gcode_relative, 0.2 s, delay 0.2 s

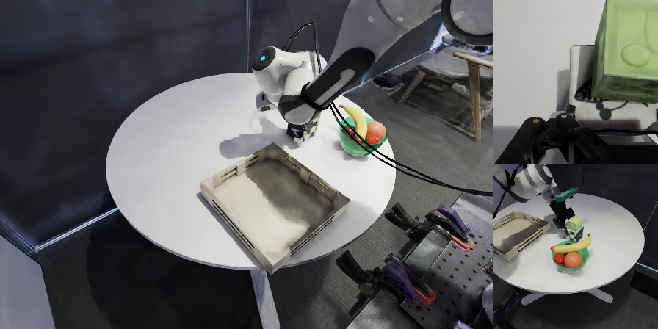R 686 -132 53, 1 -57 -82, -100 -2 0, 69. Camera 216 478 597, 55 -44 -71, -61 -79 1

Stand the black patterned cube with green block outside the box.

G91 G1 X0.0 Y0.0 Z0.0 A0.0 B0.0 C0.0 S88.2
